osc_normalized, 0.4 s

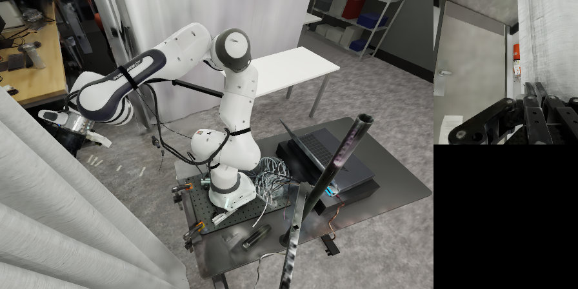R 544 -6 413, 57 57 -59, -71 71 0, 6. Camera 184 469 957, -21 -64 -74, -95 31 0

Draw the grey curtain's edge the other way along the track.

[-0.057, 0.309, 0.007, -0.006, 0.000, -0.002, 1.00]
